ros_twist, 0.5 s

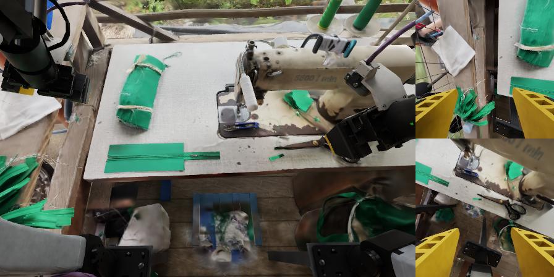R 219 -215 226, 33 16 -93, 42 -91 -1, 78. L 341 387 195, 21 34 -91, 3 -94 -35, 85. Camera 28 53 566, 47 -1 -88, -1 -100 0

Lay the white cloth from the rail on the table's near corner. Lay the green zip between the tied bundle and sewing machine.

right_twist: {linear: {x: -0.043, y: 0.099, z: -0.063}, angular: {x: -0.05, y: 0.04, z: 0.34}}
right_gripper: {position: 0.071}
left_twist: {linear: {x: 0.041, y: 0.035, z: -0.070}, angular: {x: 0.33, y: 0.14, z: 0.04}}
left_gripper: {position: 0.080}
